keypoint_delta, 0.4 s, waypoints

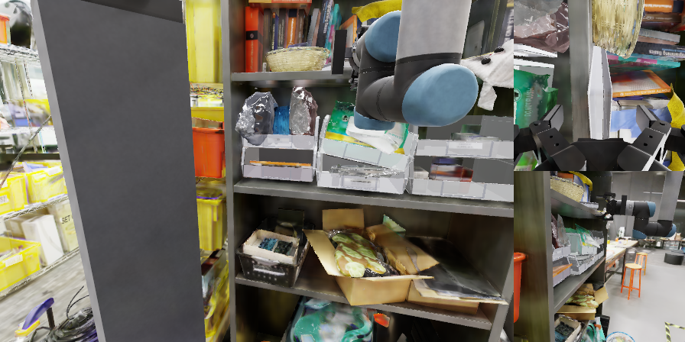R 270 -109 738, 16 0 99, 1 -100 0, 85. Camera -96, 0 26 96, 100 0 0

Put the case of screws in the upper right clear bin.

R502501499496455500494543500
